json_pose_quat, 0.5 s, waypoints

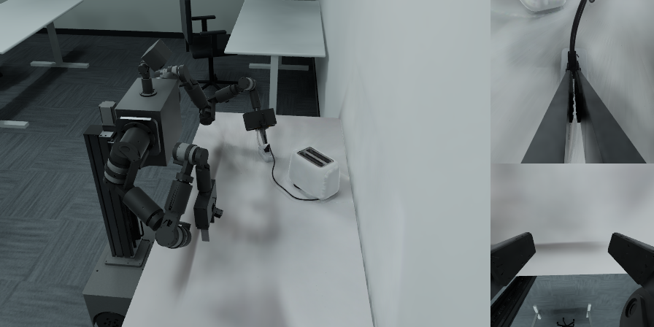R 296 -418 191, 2 0 -100, -2 -100 0, 86. L 446 377 72, 28 -57 -77, -90 -44 0, 1. Camera 543 -1561 1262, -8 82 -56, 99 10 0
{"right": {"position": [0.296, -0.418, 0.191], "rotation": [0.001, 1.000, -0.010, 0.011], "gripper": 0.086}, "left": {"position": [0.446, 0.377, 0.072], "rotation": [0.178, 0.799, -0.497, 0.289], "gripper": 0.001}}

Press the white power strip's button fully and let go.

{"left": {"position": [0.446, 0.377, 0.052], "rotation": [0.177, 0.799, -0.497, 0.288], "gripper": 0.000}}
